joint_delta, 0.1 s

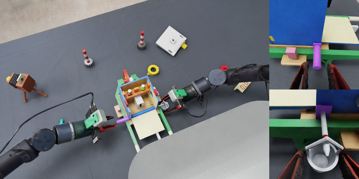R joints 4 127 -74 33 -27 -79, 352 -139 35, 3 86 -50, 100 -3 0, 41. L joints -11 130 -68 -25 27 63, 359 85 104, -2 -87 -48, -100 3 0, 24. Camera 169 79 783, 37 -16 -91, -40 -92 0

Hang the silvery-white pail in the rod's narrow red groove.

R513469509536481469501 L500500500500500500501
